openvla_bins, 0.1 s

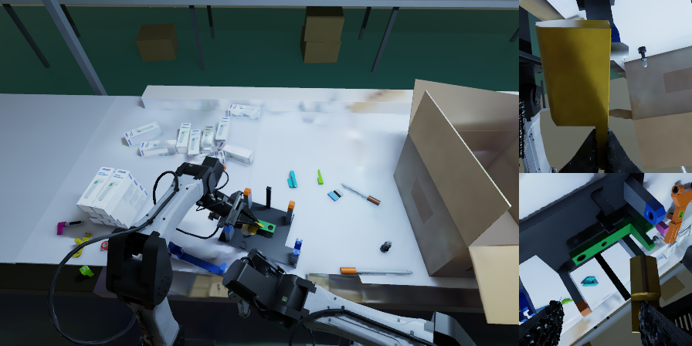R -2 228 706, -13 -15 98, -74 -64 -20, 51. L -13 140 746, 81 51 29, 36 -83 44, 6. Camera 872, -1 -62 -78

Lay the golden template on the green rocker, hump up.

128 126 126 135 132 121 138 131 129 128 119 128 126 0
